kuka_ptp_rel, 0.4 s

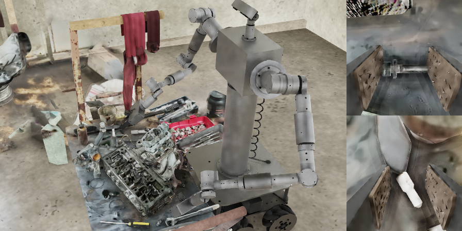R joints 107 -94 -105 -91 -15 69 58, 511 -325 17, 66 -24 -71, -34 -94 0, 34. L joints 79 65 -65 -87 -81 48 59, 443 371 17, 19 -59 -79, -95 -31 0, 42. Camera 869 1469 1317, -29 -77 -56, -94 35 0

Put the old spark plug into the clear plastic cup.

R: PTP_REL {A1 0.06, A2 -0.02, A3 0.12, A4 0.13, A5 -0.09, A6 -0.23, A7 0.08}
R: GRIP(0.0)
L: GRIP(0.0)
